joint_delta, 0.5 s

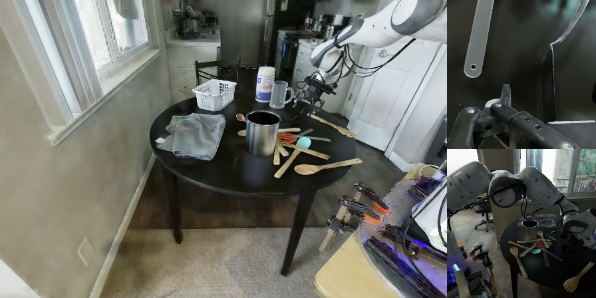R joints -40 59 10 -73 19 129 25, 657 -333 76, 19 35 -92, 92 27 30, 88. Camera 68 641 549, 65 -51 -56, -61 -80 2

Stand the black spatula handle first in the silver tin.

R510505490511492495511500
